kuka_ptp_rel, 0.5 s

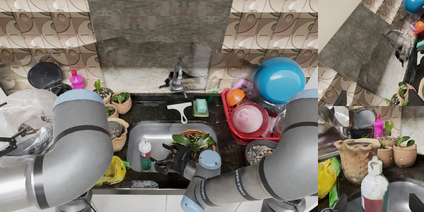R joints -29 -102 -141 -128 -82 181, 396 60 94, 59 79 -17, 80 -60 0, 88. L joints 18 -73 -102 -177 52 230, 263 460 482, 82 -55 -11, -39 -42 -82, 87. Camera -155 46 957, 70 0 -72, 1 -100 0

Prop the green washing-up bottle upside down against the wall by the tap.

R: PTP_REL {A1 -0.41, A2 -5.20, A3 1.91, A4 3.30, A5 -0.40, A6 -0.07}
L: GRIP(87.6)
